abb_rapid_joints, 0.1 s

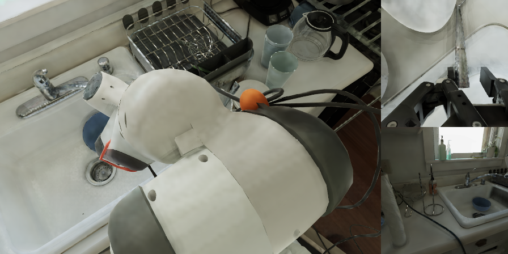R joints -7 6 -13 -139 -34 126 -27, 363 -237 35, -36 -38 -86, -57 81 -12, 35. Camera 106 34 816, 28 -36 -89, -78 -63 0
MoveAbsJ [-6.8,5.7,-13.2,-139.0,-34.0,125.7,-27.5], vmax, fine, tool0;
g_MoveTo 35.4;

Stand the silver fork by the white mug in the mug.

MoveAbsJ [-7.1,6.4,-13.7,-139.9,-36.2,128.6,-25.8], vmax, fine, tool0;
g_MoveTo 35.7;
